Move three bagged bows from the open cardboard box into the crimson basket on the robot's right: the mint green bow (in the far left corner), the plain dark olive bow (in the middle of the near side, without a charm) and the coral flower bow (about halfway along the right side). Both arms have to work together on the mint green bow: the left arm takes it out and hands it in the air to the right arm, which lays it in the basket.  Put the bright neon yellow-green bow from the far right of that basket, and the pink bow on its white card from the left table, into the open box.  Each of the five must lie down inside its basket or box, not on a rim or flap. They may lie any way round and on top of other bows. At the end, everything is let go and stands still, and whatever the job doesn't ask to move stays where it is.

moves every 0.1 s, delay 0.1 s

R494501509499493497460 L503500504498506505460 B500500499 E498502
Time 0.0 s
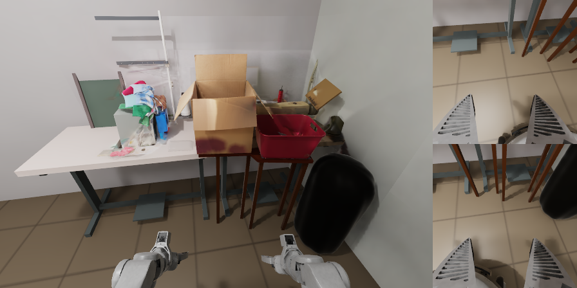C533 R568718350501587549600499498119e556610235 L451715353502586550600498500119e439609237 E500533

R487502517497486493460 L505500509497512509460
R489501526496478488473 L503499514495519515475
R492500532495474484500 L501499516494524519500
R497498535495472482500 L498497519494525521500
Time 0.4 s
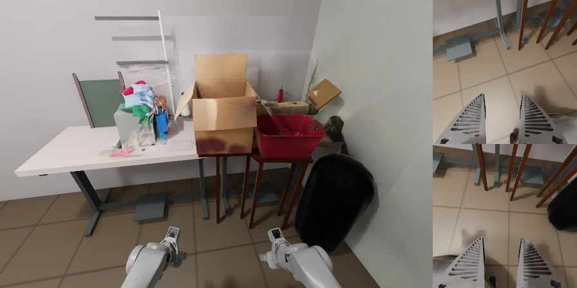C533 R559720357500590543595486528073e562610245 L456715357498590544595515474075e435608248 E500533

R496496536495471482500 L495496520494526523500
R502494534496471481500 L494494520495526523500
R506492533497471481500 L490493521496526523500
R509490529497472480500 L488494520497526523500
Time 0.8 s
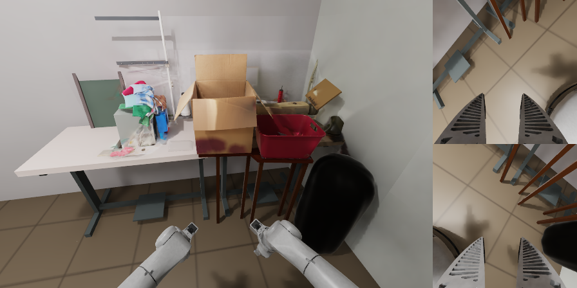C533 R554721366505593536567470568073e570608263 L459716361486591540568538437075e430603269 E500533

R511488527497473479500 L485493520498526522500
R513485523497473479500 L483493519498526522500
R516482521497473478500 L481493520499526522500
R517481518498474478500 L480493520499526521500e501485525
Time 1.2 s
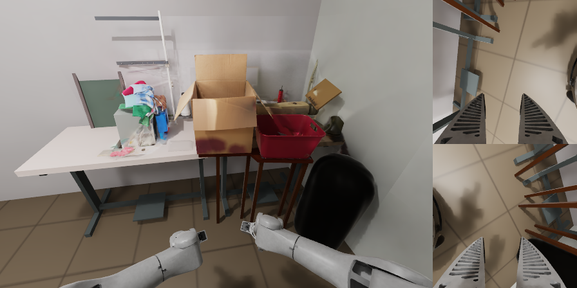C533 R557718370519592534522462590073e576603276 L456716365475586544523550416075e430597284 E500533

R516479516499474478500 L480493520499527521500e499486520
R515478512499474478500 L479496516498528520500
R513477512499474478500 L476496518498528519500
R510476510501473478500 L471495519498528519500
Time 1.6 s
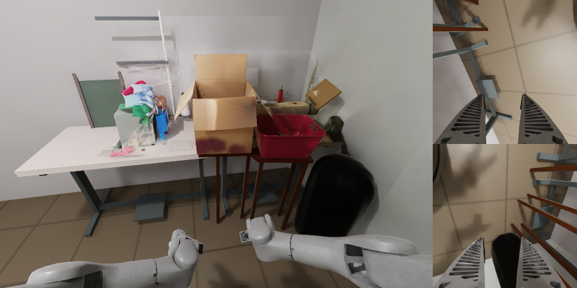C533 R564712372534585541474466590073e582598283 L449715370471580553472546416075e428591292 E500533

R507475508502473479500e519488509 L469496518498529519500
R506476505501472481500e524485508 L466495517497529518500
R506478502500471482500 L463495516496529517500
R508475504500470483500 L461492515496530515500
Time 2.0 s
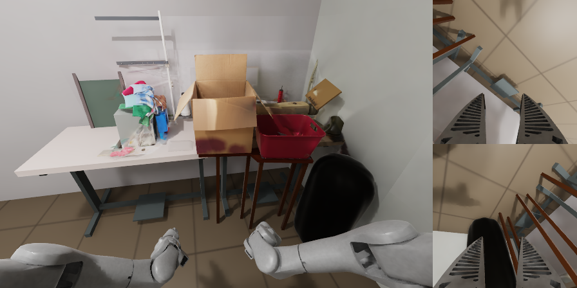C533 R566705372537575555435478573073e590592287 L439715374475576560433532433075e421584296 E500533

R509473507499470484500 L459491513495531515500e463469501
R511469508497470485500 L455487510494531514500
R511465510496469486500 L452486504493531513500
R512457511493469488500 L448477503493530512500
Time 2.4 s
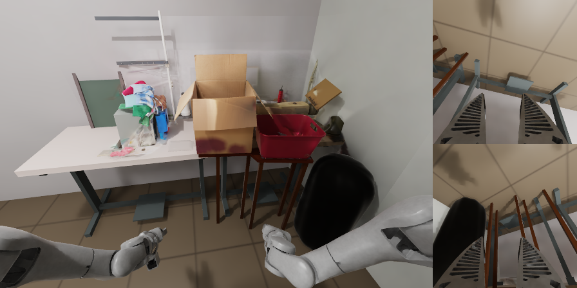C533 R570694372523570567405502530073e607574291 L422712377491578562403508476075e406569296 E500533

R512451511490469490500 L447470502492530512500
R510440514489474494500 L444462497491530511500
R509433515488479496500 L443455494490530510500
R507427510486486499500 L443449490489527509500
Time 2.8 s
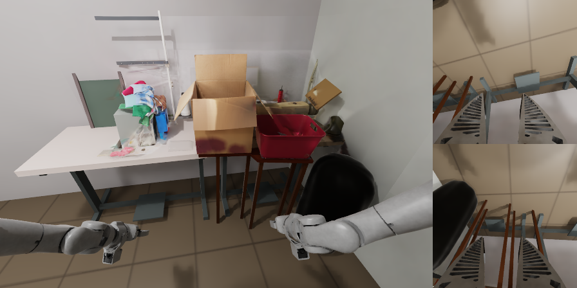C533 R573676372504582558401513489073e622548291 L403700373507586551403493524075e393549293 E500533

R505423506485491501500 L443444489489525509500
R500420504487497504500 L447441486490523509500
R497419501488501505500 L451440484490520508500
R492420501490503506500 L458439481490518508500
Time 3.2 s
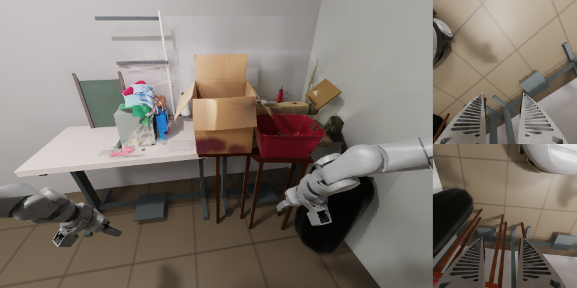C533 R573647369497593537402504481073e627526288 L382679364510594531420489559075e386532286 E500533

R492422501491506507500 L461438480490518508500
R489424500492509507500 L466439480490516507500
R487425502493511507500 L468440480491515507500
R482427505494514508500e493478504 L476450483493512506500
